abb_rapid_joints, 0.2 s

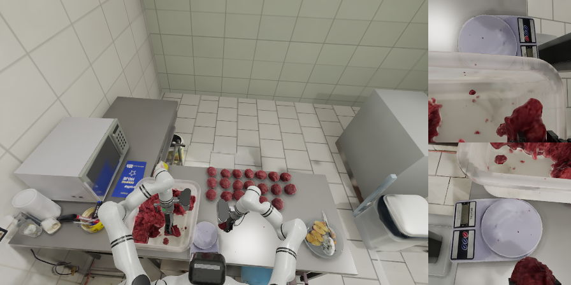R joints 67 86 -101 -88 -97 -107 147, 317 -68 150, -3 26 -97, 100 9 0, 49. L joints -74 -61 125 76 69 111 -145, 265 202 189, -28 0 -96, -96 -1 28, 33. Camera -41 -12 1200, 65 3 -76, 7 -100 2
T_ROB_R: MoveAbsJ [67.2,85.5,-100.5,-88.0,-97.2,-107.1,147.1], vmax, fine, tool0;
T_ROB_R: g_MoveTo 49.1;
T_ROB_L: MoveAbsJ [-74.4,-61.4,124.7,75.9,69.1,111.1,-145.5], vmax, fine, tool0;
T_ROB_L: g_MoveTo 33.2;

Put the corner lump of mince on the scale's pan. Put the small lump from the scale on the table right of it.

T_ROB_R: MoveAbsJ [67.2,84.4,-100.3,-87.8,-96.5,-107.1,146.7], vmax, fine, tool0;
T_ROB_R: g_MoveTo 45.5;
T_ROB_L: MoveAbsJ [-76.4,-60.9,126.3,75.0,67.7,110.4,-145.5], vmax, fine, tool0;
T_ROB_L: g_MoveTo 30.6;
